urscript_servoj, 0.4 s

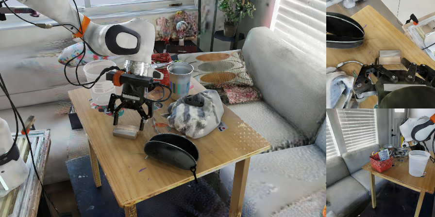R joints 7 -1 2 -132 -27 110 -41, 431 -38 14, -23 -47 -85, -90 43 0, 88. Camera 417 -823 647, 13 80 -58, 99 -16 0
servoj([0.1237, -0.0171, 0.0265, -2.3053, -0.4777, 1.9230, -0.7162])
rq_move(2)

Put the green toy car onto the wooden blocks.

servoj([0.1340, -0.0387, 0.0306, -2.2431, -0.4494, 1.8404, -0.7262])
rq_move(0)
